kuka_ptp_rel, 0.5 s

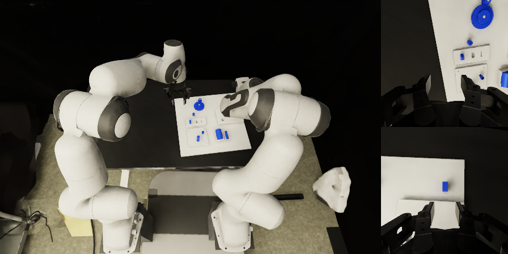R joints -37 21 26 -138 -6 179 -61, 582 -330 92, 40 6 -91, 14 -99 0, 34. L joints -4 18 -22 -109 2 119 -68, 522 -13 191, -15 -3 -99, -6 -100 4, 48. Camera -182 -46 1140, 50 -2 -86, -3 -100 1

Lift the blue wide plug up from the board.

R: PTP_REL {A1 0.03, A2 0.14, A3 0.00, A4 0.06, A5 0.00, A6 0.12, A7 0.00}
L: PTP_REL {A1 -5.12, A2 9.43, A3 2.92, A4 8.87, A5 0.85, A6 0.55, A7 -16.52}
L: GRIP(48.0)
